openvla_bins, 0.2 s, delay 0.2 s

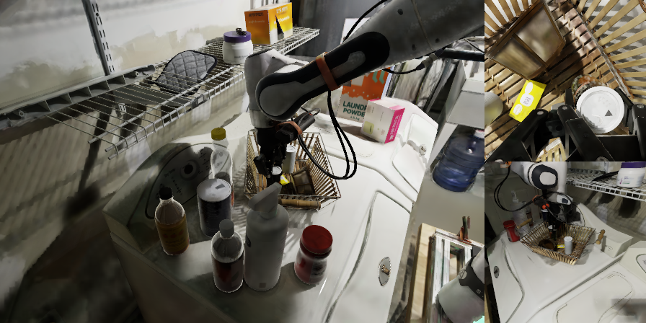R 93 43 818, 16 87 47, -60 46 -65, 41. Camera 593, 0 -81 -59

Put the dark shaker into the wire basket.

128 128 128 128 128 128 4
